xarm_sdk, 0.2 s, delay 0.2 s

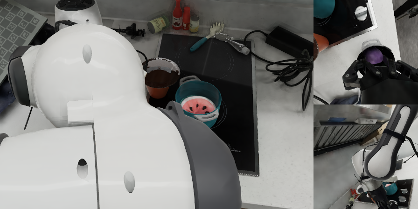R 590 192 41, -4 1 -100, -93 36 4, 64. Camera 77 -34 758, 64 10 -76, 14 -99 -1
arm.set_servo_cartesian([589.9, 192.3, 41.4, 177.6, -0.1, -111.1])
arm.set_gripper_position(622)

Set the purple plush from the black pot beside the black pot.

arm.set_servo_cartesian([592.2, 187.9, 39.1, 179.6, -0.2, -109.1])
arm.set_gripper_position(232)
